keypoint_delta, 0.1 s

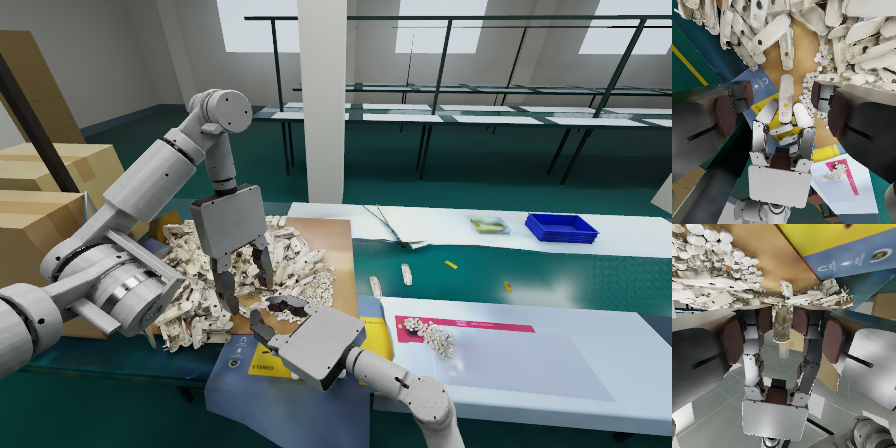R -192 589 478, -77 24 59, -61 -1 -79, 26. L -222 554 495, 5 99 -15, 59 10 81, 101. Base. Camera 662, 0 55 83, 100 0 0

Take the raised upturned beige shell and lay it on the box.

R500500500498500497503501504 L499505501507497508501503501 B500500500
